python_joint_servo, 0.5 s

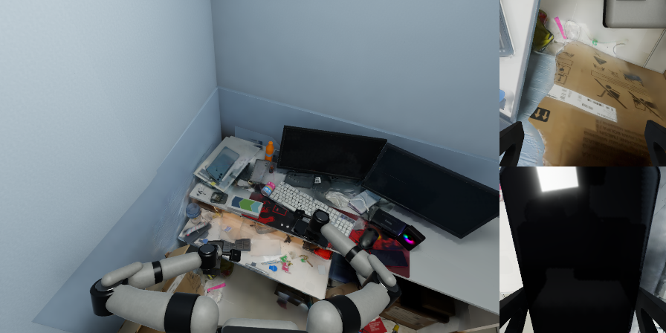R joints -47 51 -49 -103 -12 63 -74, 474 -256 195, -1 0 -100, 89 -46 0, 76. L joints -54 73 -74 -141 -7 59 -58, 308 180 201, 1 1 -100, -100 -1 -1, 89. Camera -56 48 1259, 65 1 -76, 5 -100 3
right.servo_j([-0.825, 0.894, -0.862, -1.806, -0.204, 1.108, -1.298])
right.gripper.move(0.076)
left.servo_j([-0.939, 1.266, -1.287, -2.469, -0.118, 1.030, -1.006])
left.gripper.move(0.089)

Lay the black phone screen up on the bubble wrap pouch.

right.servo_j([-0.827, 0.801, -0.836, -1.682, -0.232, 1.141, -1.308])
right.gripper.move(0.060)
left.servo_j([-0.941, 1.270, -1.283, -2.466, -0.117, 1.023, -1.011])
